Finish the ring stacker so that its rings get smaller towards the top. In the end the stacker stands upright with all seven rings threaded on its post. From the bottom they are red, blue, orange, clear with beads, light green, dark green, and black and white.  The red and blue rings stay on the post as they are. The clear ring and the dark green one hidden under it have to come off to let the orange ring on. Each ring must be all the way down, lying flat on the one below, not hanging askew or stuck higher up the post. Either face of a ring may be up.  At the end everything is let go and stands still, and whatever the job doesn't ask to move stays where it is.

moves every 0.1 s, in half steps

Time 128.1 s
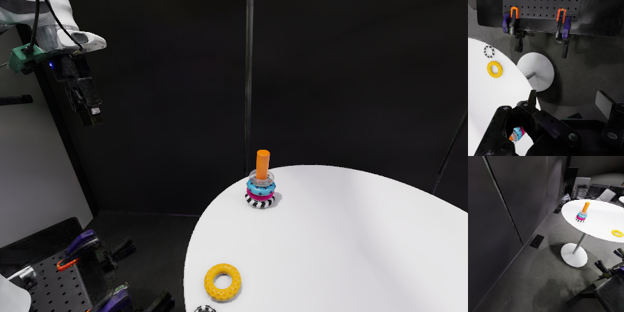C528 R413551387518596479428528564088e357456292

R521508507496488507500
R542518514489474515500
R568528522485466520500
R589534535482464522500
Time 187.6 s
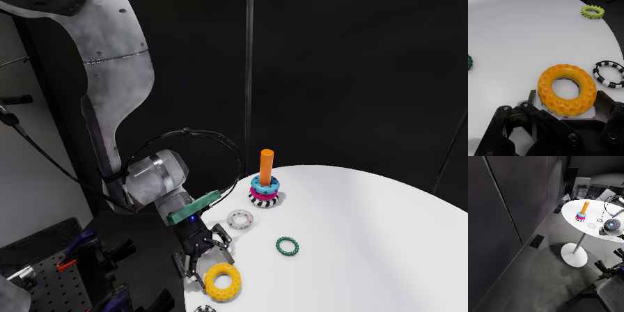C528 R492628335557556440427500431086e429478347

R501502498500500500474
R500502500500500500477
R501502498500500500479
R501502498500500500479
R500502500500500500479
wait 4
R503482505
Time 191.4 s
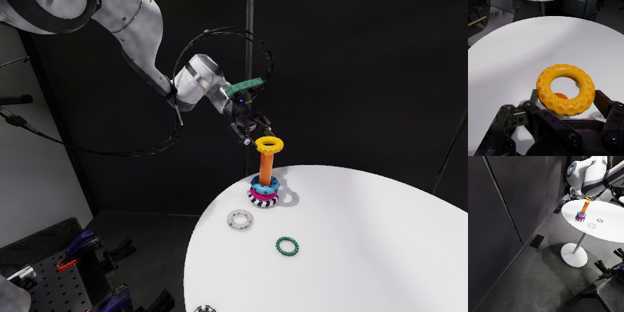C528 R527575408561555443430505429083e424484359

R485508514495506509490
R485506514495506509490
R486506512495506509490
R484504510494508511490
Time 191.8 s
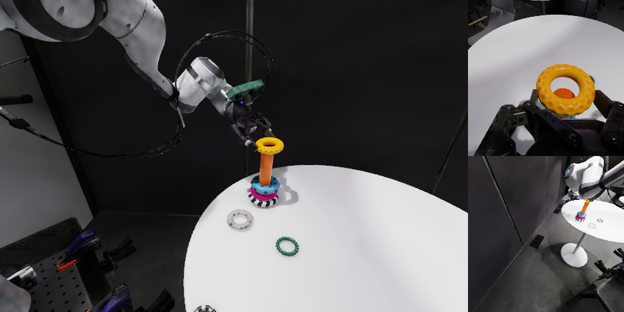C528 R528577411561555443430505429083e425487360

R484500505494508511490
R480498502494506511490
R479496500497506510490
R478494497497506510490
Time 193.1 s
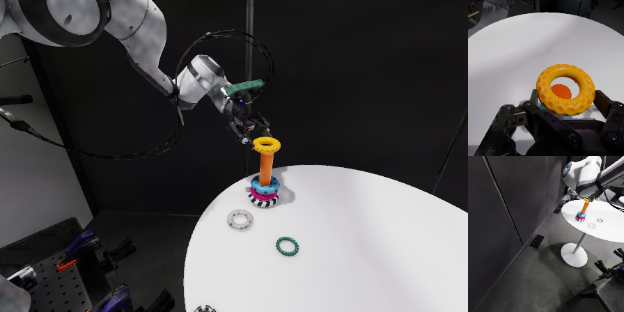C528 R525576411557556440427500431083e425488362

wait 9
R504502501
R507504504
R509506505
R513508506
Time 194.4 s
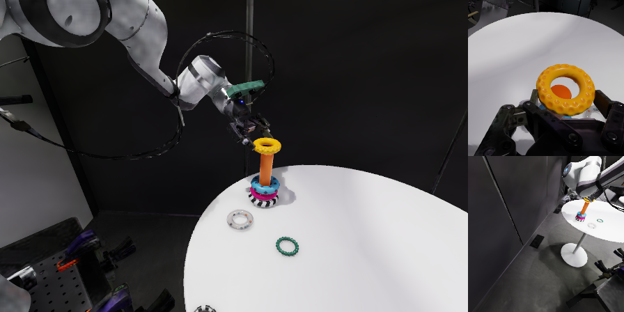C528 R526577411557556440427500432083e425489362

R512514508
R512518508
R510522509
R510524509
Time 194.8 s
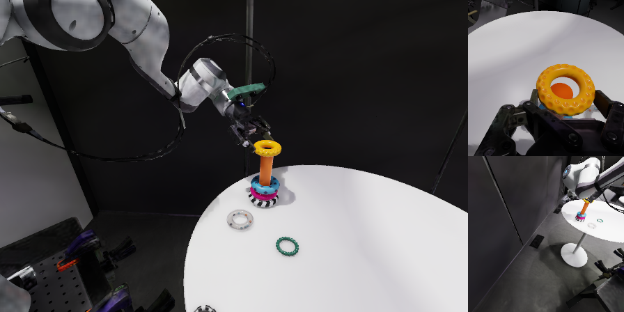C528 R526579411556556439427500432083e426490362

R510524509
R511524512
R509540511
R507558511
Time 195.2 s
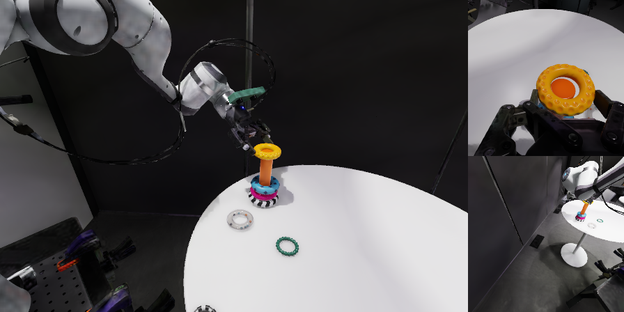C528 R526583411556557439427499432083e427492363

R507574511
R507580511
R509580511
R511572512502498494490
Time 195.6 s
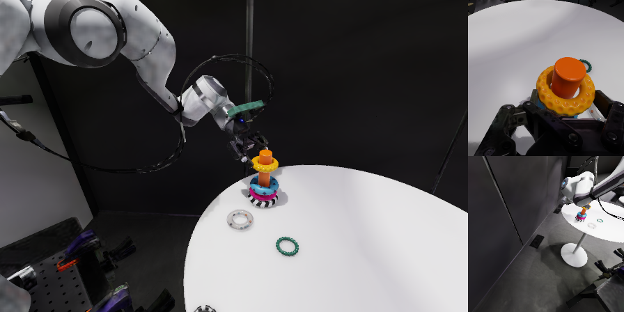C528 R525594411555557439427498432083e428497365

R515552513502498494490
R515542513502498492490
R517534514502496492490
R515530513502496492490
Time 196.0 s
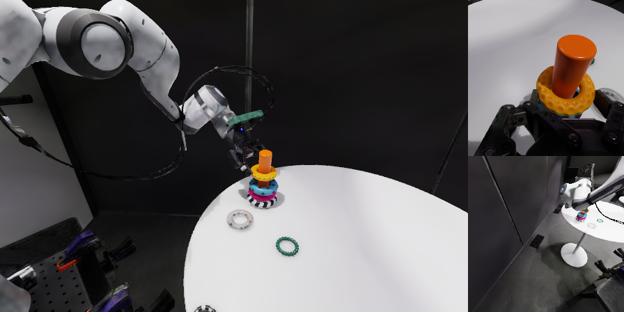C528 R524602411554558439426497432083e430501367

R515526513501496492490
R515520511501496492490
R515518511501496492490
R515516511501496490490
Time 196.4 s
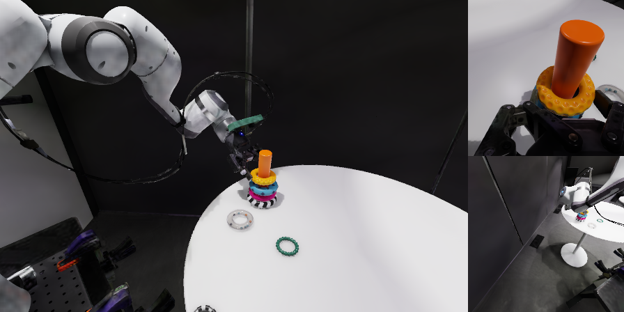C528 R524605411554558439426497432083e430504367

R515516511501496490490
R513516511501496490490
R515510511501496492490
R515504511501496492490
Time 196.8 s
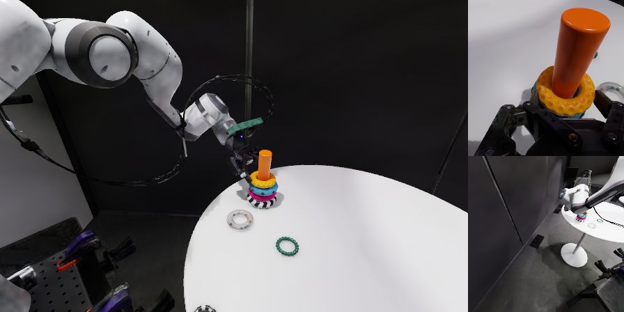C528 R524608411554558439426497432083e431505368

R515500511501496492490
R513500511501496492514
R511500510501496492505
R511500510501496492505
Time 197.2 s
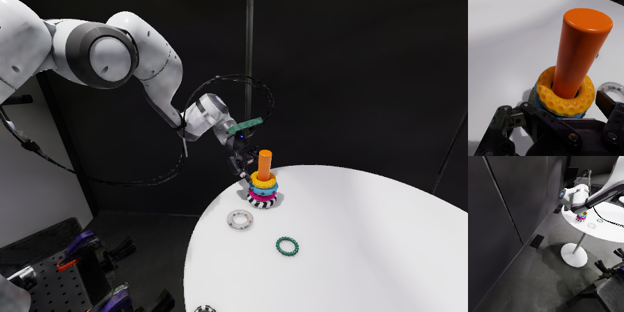C528 R525608412555558439427498432087e431506368

R512500508501496492500
R508500507500498494500
R505500504
hold
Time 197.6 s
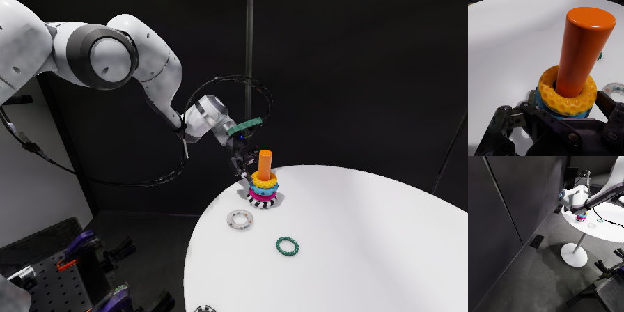C528 R526608412557556440427500431088e430506369

hold
hold
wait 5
R491490508
R482480517
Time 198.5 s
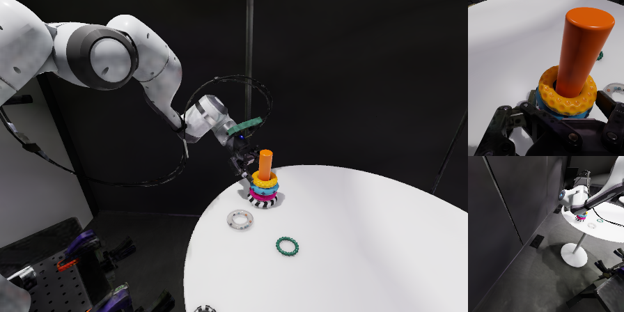C528 R526608413557556440427501431088e430507369

R460472525499496502500
R438468528499492502500
R413478516499490502500
R396486498497490501500
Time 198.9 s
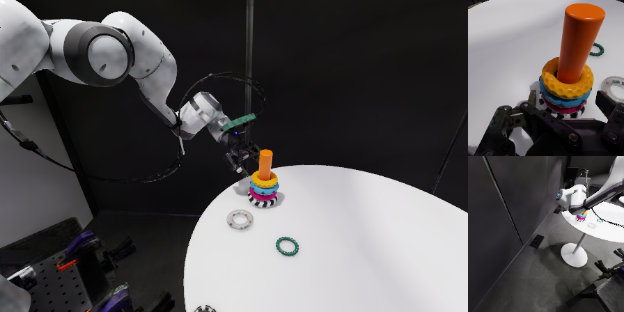C528 R520606419560556443430502429088e427505370

R397494481497492501500
R396504464497492501500
R398512452499490502500
R400518446499490502500
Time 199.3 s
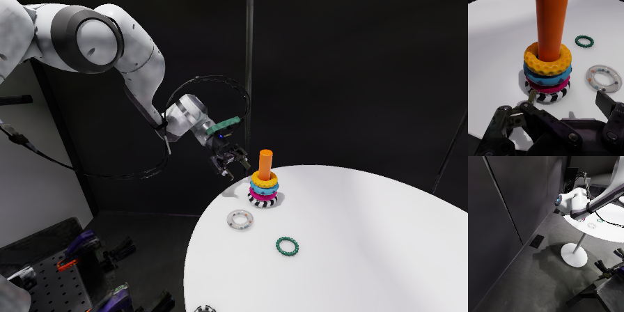C528 R508610418562556445433501426088e423499370

R403524437499490502500
R407526430499490502500
R413528425499490502500
R433530415499490502500
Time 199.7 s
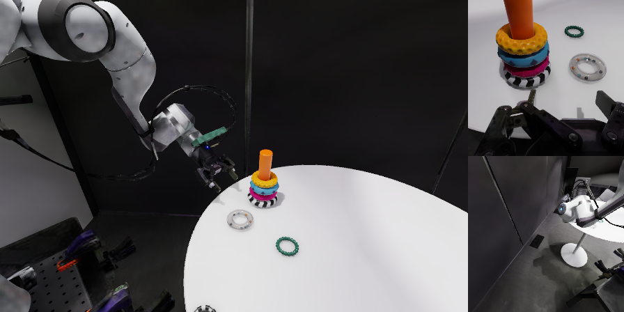C528 R497617411564555447436500423088e421494369

R448530407501490503500
R464528404501490503500
R492520401501490503500
R515514404501490503500
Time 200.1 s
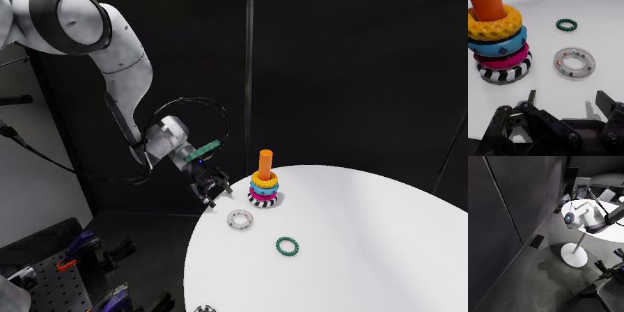C528 R494624400567555450440500420088e421492367

R527506410501492503500
R517496434501494503500
R517490447503494503500
R515486461503494503500
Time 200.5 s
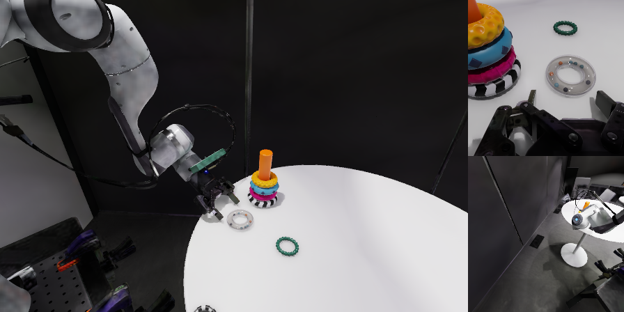C528 R500627391568555453443500418088e423491365

R514484464502494501500
R514484464502494501500
R506486468
R500490473
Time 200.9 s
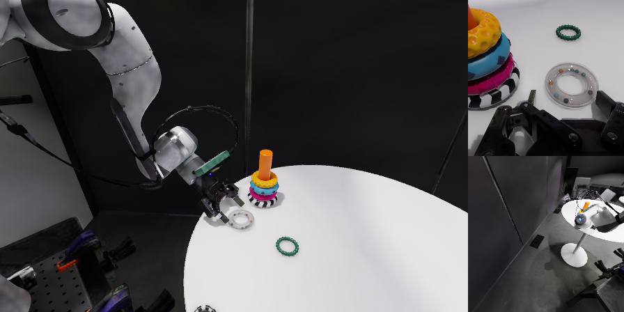C528 R504627388570555455445500416088e425490363

R499492477
R499494479
R501496477
R501500477
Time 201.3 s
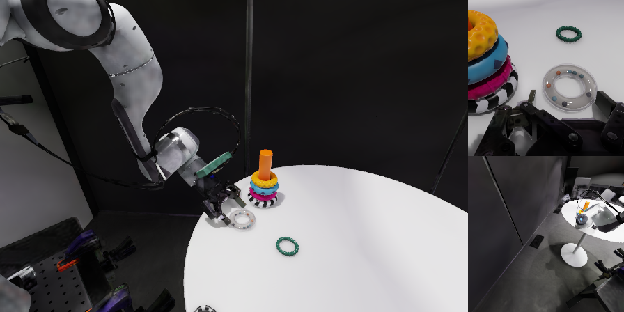C528 R506627387570555455446500416088e425490363

R500500479
R495500482
R492500485
R492500487
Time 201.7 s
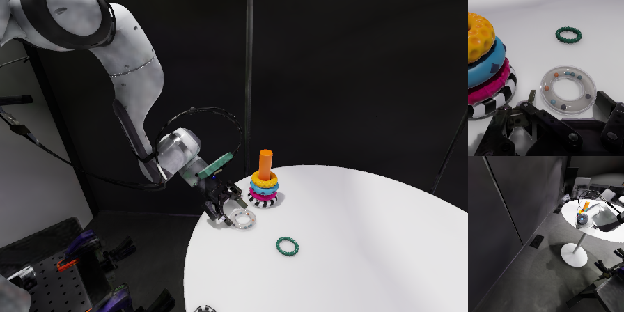C528 R507628386570555455446501416088e426490362

R492498487
R492498487
R491498489
R492496491
R495492496
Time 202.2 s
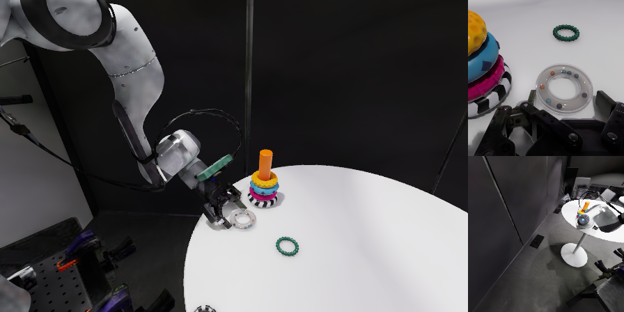C528 R506629385570556455446500416088e426490362

R496490499
R497490501
R497492501
R497496501
